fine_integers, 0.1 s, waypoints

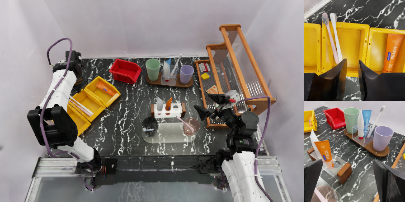R 245 -214 227, 80 60 5, 60 -80 -1, 90. L 363 407 171, 32 49 -81, 85 -53 1, 16. Camera -123 11 849, 51 2 -86, 0 -100 -2
24532,-21354,22660,-17964,-5930,-18901,8988,36289,40716,17057,-23936,-13317,-7924,1621

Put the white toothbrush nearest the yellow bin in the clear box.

24501,-21292,22641,-17980,-5975,-18920,8997,34708,42908,14504,-24211,-12883,-6988,1526
